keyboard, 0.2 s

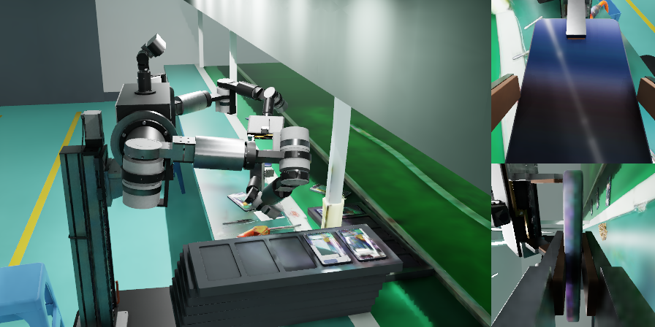R 59 689 1875, 14 0 99, 0 100 0, 8. L 67 671 1945, -12 64 -76, -99 0 15, 74. Camera 878, 0 34 94, 100 0 0

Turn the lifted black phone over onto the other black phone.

R> x8 L> r20
